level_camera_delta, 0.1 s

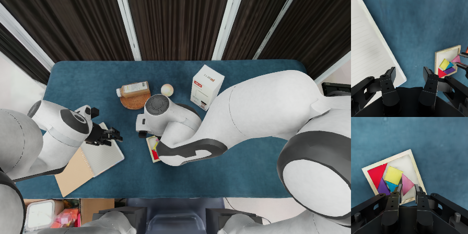R -54 803 251, -1 100 2, 3 -2 100, 22. L -260 780 224, 44 90 -2, 88 -43 19, 54. Camera 856, 0 92 40, 100 0 0

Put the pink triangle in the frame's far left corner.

R497491491502527495490 L500500500500500500501
